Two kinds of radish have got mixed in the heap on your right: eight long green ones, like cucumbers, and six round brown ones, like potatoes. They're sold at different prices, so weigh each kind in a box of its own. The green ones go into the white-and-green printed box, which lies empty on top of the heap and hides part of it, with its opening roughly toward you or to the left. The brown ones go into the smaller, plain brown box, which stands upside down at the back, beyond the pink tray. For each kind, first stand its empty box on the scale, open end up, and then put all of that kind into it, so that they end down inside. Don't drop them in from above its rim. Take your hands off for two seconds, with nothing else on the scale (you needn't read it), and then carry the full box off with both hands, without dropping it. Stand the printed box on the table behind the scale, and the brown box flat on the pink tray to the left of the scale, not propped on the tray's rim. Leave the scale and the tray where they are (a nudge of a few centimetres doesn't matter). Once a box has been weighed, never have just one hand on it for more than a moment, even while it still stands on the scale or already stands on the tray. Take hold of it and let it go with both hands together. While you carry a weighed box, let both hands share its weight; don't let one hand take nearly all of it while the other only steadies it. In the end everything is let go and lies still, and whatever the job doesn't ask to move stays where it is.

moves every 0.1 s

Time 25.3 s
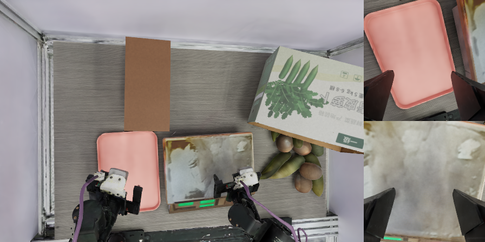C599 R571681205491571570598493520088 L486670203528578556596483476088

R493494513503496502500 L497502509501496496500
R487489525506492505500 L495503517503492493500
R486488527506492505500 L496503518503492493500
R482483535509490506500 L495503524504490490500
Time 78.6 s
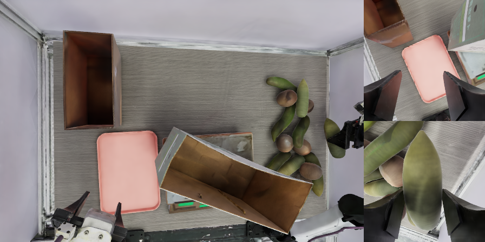C599 R679686234473595517595523523055 L481620208528564571593501463064

R499498500
hold
hold
R499502500
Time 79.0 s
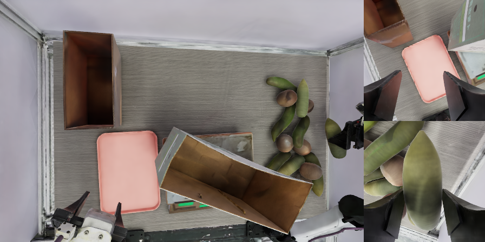C599 R679685234473595518595523523055 L481620208528564571593501463064

R499503500
R500503500
R500503500
R500502500
R500502500
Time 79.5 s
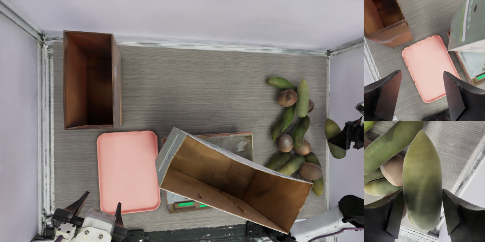C599 R679685234473595518595523523055 L481620208528564571593501463064

R500502500
hold
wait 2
R490489503504498502490
R478478505508495504490
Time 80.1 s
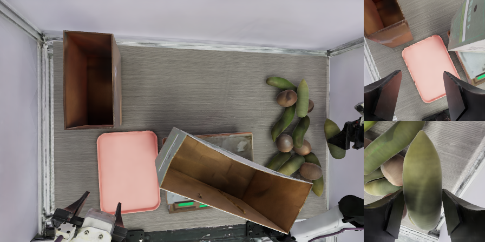C599 R679685234472594518594524523055 L481620208528564571593501463064

R461461508515492506490
R447447511520489508490
R436440513523486508490
R432438514525485509490
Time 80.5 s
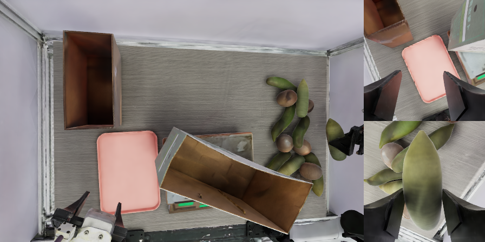C599 R666670234466589530591523534055 L481620208528564571593501463064

R433444511523485509490
R436448510523485510490
R438449510523486510490
R438448510523486511490
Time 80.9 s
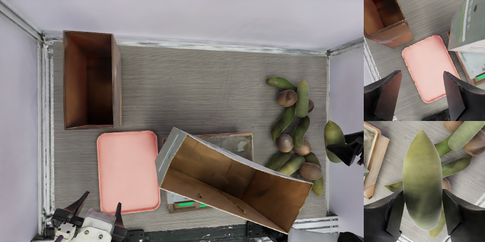C599 R647652233456579543584520550055 L481620208528564571593501463064

R438446509523487511490
R438443509524487512490
R438442508523487513490
R439441507523487514490
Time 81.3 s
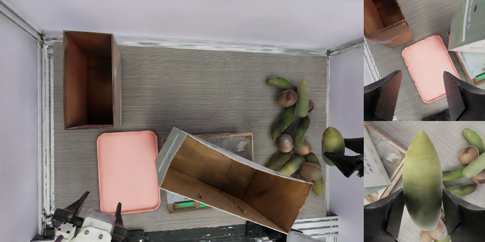C599 R630636231445566552577515563055 L481620208528564571593501463064

R441439507522487514490
R442436507521487514490
R443433506521487514490
R444428505522487513490
